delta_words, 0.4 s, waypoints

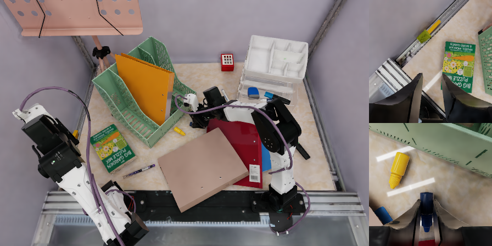R 5 909 517, -74 65 16, 31 12 94, 20. L -423 650 313, -57 58 59, 72 0 70, 30. Camera 937, -4 87 50, 100 4 0

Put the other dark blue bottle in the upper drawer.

R left 8 up 17 away 1 tipaway 2 ccw 1 tipleft 3 close 16 L down 1 tipaway 0 close 1
